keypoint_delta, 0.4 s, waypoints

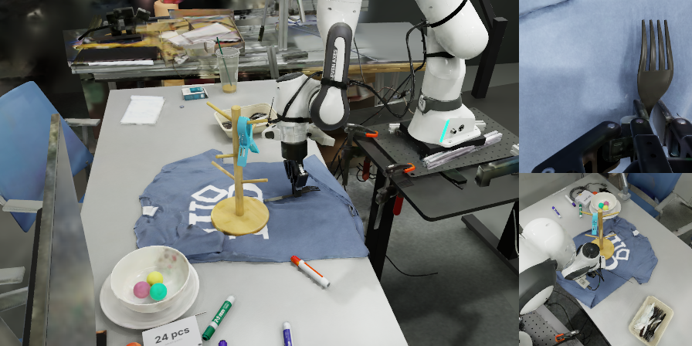R 108 870 1119, 8 97 -21, 31 -22 -92, 13. Camera 892, 0 58 81, 100 0 0

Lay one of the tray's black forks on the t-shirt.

R502501503503498491495504515
